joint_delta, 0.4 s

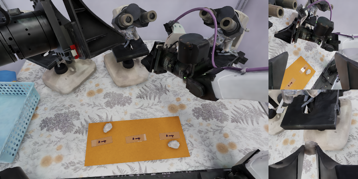R joints 29 86 43 30 -4 20, 381 -65 187, 82 53 -21, 44 -83 -35, 23. L joints -42 57 66 -15 13 -30, 217 42 398, 59 -80 -10, -67 -56 49, 87. Camera -47 -2 571, 61 -2 -79, -5 -100 -1

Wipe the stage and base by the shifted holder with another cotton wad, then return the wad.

R466547495674409426477 L500500500500500500501
